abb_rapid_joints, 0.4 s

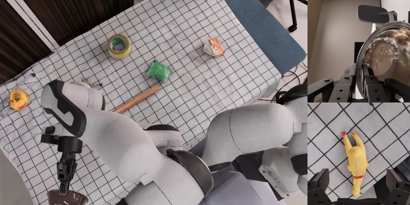R joints 35 23 26 -118 -12 137 58, 291 261 108, -3 0 -100, -57 -82 2, 75. L joints -13 15 26 -121 50 62 -97, 281 520 337, -87 50 0, -1 0 -100, 8. Camera 227 242 1184, 20 -10 -97, -44 -90 0
T_ROB_R: MoveAbsJ [34.9,22.7,25.9,-117.9,-12.4,137.3,58.3], vmax, fine, tool0;
T_ROB_R: g_MoveTo 75.0;
T_ROB_L: MoveAbsJ [-13.2,14.8,26.4,-121.4,49.5,61.8,-97.4], vmax, fine, tool0;
T_ROB_L: g_MoveTo 8.4;

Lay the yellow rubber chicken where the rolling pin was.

T_ROB_R: MoveAbsJ [35.8,22.2,26.5,-118.4,-14.1,137.7,56.7], vmax, fine, tool0;
T_ROB_R: g_MoveTo 75.4;
T_ROB_L: g_MoveTo 0.2;
